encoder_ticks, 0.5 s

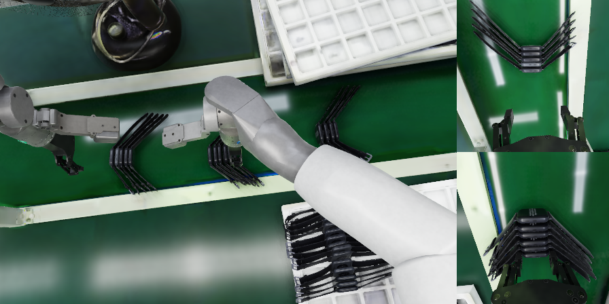R joints 72 -2 -100 -39 14 42 62, 499 -17 42, 0 1 -100, 100 -4 0, 42. L joints -97 35 127 -61 -30 16 -64, 521 308 127, 0 0 -100, -100 4 0, 72. Camera 295 -39 863, 24 5 -97, -11 -99 -8
2863,2028,909,1606,2211,2522,2756,42,948,2448,3491,1350,1705,2229,1319,72

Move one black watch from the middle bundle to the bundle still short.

2892,2109,907,1517,2210,2524,2771,37,948,2448,3491,1350,1705,2229,1319,72
